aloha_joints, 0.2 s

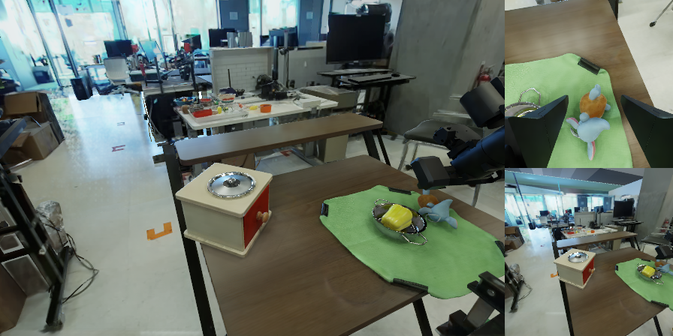R joints -8 126 66 6 2 3, 486 -79 78, 58 -13 -80, -22 -98 0, 65. Camera 192 457 372, 83 -30 -46, -35 -93 -3
[-0.146, 2.208, 1.156, 0.112, 0.043, 0.056, 0.76]

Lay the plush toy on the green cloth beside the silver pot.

[-0.146, 2.039, 1.092, 0.007, 0.044, 0.056, 1.00]
